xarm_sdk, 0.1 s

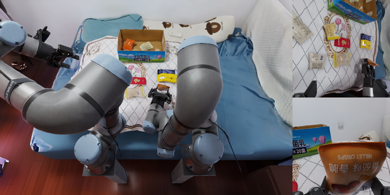R 414 -94 66, 94 -28 -21, -31 -94 -11, 68. L 386 359 336, 24 -62 -75, 1 -77 64, 87. Camera -192 -9 931, 53 2 -85, 0 -100 -2
right.set_servo_cartesian([414.2, -93.8, 66.4, -152.2, -76.1, -45.2])
right.set_gripper_position(656)
left.set_servo_cartesian([385.9, 358.5, 335.9, 139.5, -9.9, 9.4])
left.set_gripper_position(846)

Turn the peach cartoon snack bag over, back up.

right.set_servo_cartesian([413.1, -94.9, 49.3, -181.1, -78.7, -13.9])
left.set_servo_cartesian([385.9, 358.6, 336.1, 139.5, -9.9, 9.4])
left.set_gripper_position(850)
